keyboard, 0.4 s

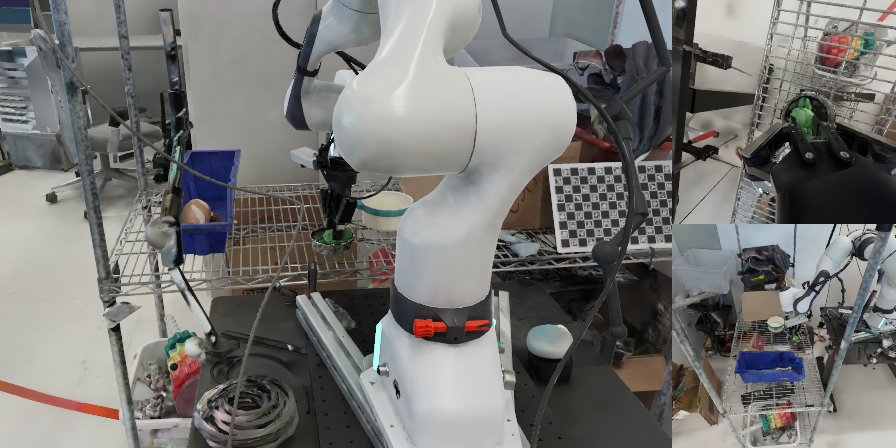R -4 534 1189, -12 97 -19, -41 13 90, 31. Camera 568, 0 40 92, 100 0 0

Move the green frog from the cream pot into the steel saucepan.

> f1 x31
